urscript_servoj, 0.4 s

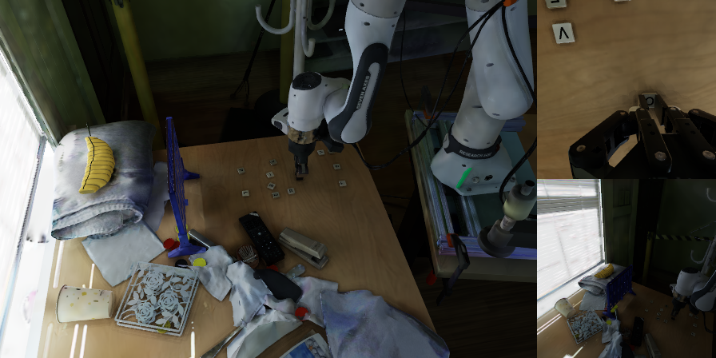R joints -8 24 6 -146 -17 169 6, 441 1 14, 0 -1 -100, -14 99 -1, 17. Camera 483 876 1020, 4 -65 -76, -100 -6 0
servoj([-0.1482, 0.4113, 0.0988, -2.5400, -0.2885, 2.9577, 0.1010])
rq_move(207)

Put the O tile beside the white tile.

servoj([-0.2027, 0.3098, 0.1428, -2.5830, -0.2338, 2.9003, 0.0248])
rq_move(254)
